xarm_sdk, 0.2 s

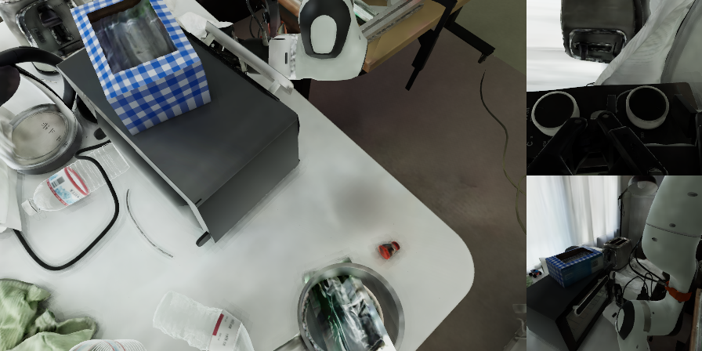R 459 121 77, 67 -73 -13, -14 4 -99, 56. Camera 685 651 610, -26 -36 -89, -79 62 -2
arm.set_servo_cartesian([458.9, 120.8, 77.0, -97.2, -4.4, -136.9])
arm.set_gripper_position(544)

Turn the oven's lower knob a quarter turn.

arm.set_servo_cartesian([465.3, 114.3, 72.1, -98.0, -4.3, -136.9])
arm.set_gripper_position(549)
